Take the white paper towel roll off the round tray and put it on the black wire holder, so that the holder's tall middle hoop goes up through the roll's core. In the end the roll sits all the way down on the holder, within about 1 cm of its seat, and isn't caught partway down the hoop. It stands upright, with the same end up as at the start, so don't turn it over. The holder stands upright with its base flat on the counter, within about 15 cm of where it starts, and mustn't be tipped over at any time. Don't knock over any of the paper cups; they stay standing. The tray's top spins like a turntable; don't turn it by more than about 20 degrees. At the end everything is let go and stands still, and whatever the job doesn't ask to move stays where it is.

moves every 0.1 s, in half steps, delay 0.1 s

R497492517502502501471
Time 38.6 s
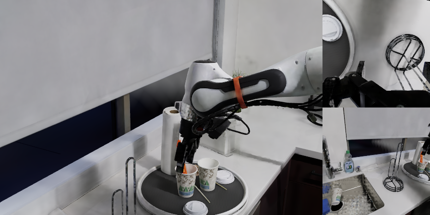C519 R517653531484599496461490408083e622566463

R496484537502504501471
R492468573503508502472
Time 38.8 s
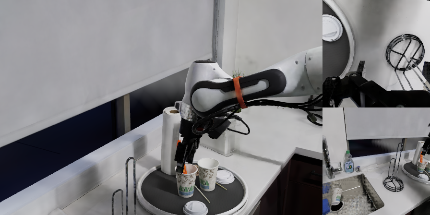C519 R517653531484599496461490408082e622566463

R485456606505512503487
R481448638510518503500
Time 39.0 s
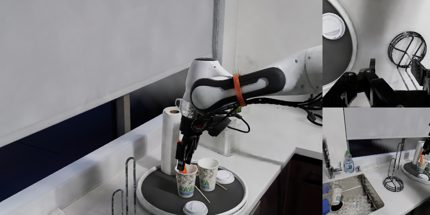C519 R516650535483598497459490409053e621566464

R480446656512520502500
R479448667513524501500
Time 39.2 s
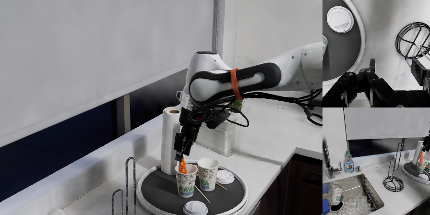C519 R515646545481598500455491411053e618566466

R476452672515528502500
R472456674515532502500
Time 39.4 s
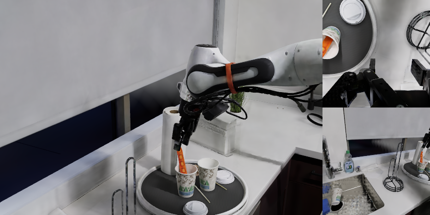C519 R515643556479598504450493414053e614566470

R471458676517534503500
R471462676519536503500
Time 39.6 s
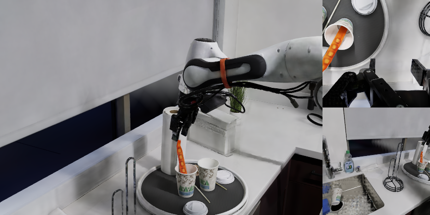C519 R513639568479597509444495418053e609567474

R470464678519536503500
R470468678519536503500
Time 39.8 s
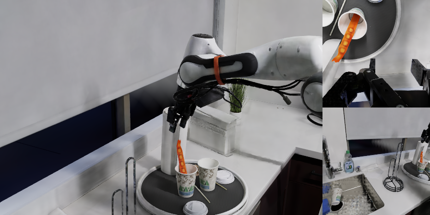C519 R512637580478596515437498422053e604568479

R471470681519536503500
R472476683519534503500
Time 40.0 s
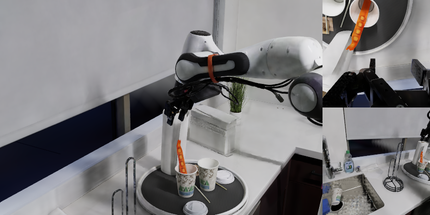C519 R510635592478595520430499428053e599570484

R471480685518532505500
R472486674516528504500
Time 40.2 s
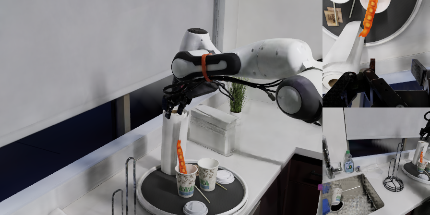C519 R509634604479594526425501434053e594573490

R472490665514524503500
R472494642510518503500
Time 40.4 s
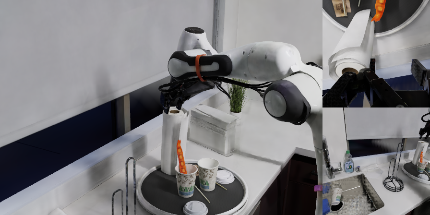C519 R508633616480593531421503439053e589578497

R473496620507514504500
R476498592503510504500
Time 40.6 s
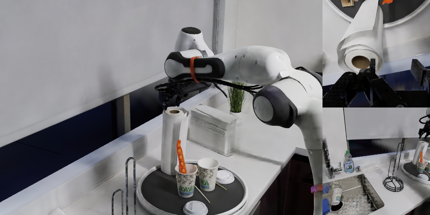C519 R507634627481592535418505442053e584583503

R481498572501506503500
R485494551
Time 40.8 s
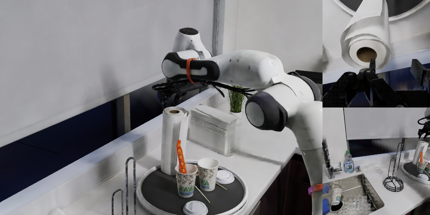C519 R506635632481591536418505444053e582587507

R487492536
R490490522
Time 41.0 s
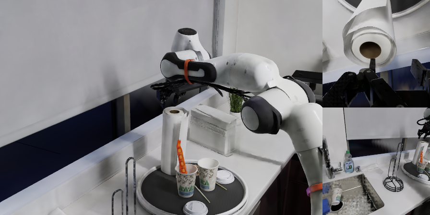C519 R505635637482591536417506445053e580592512

R491488511
R494490506
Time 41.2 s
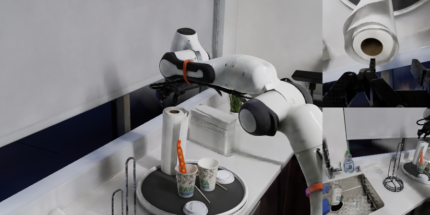C519 R504635638482591537417506445053e579594513

R496490503
R497492501
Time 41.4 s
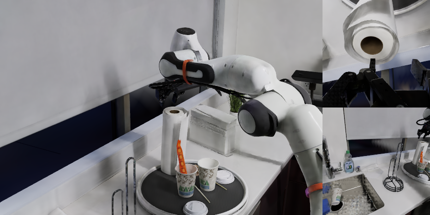C519 R504635639482591537417506445053e579594514

R497492501
R499494502
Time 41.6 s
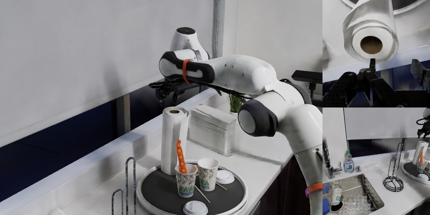C519 R504635639482591536417505445053e579594514

R499496502
hold
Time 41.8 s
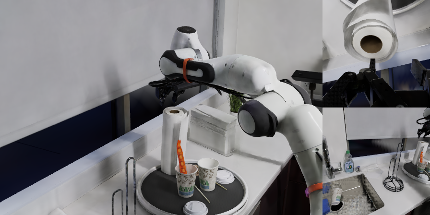C519 R504634639481591536417504445053e579595514

hold
hold
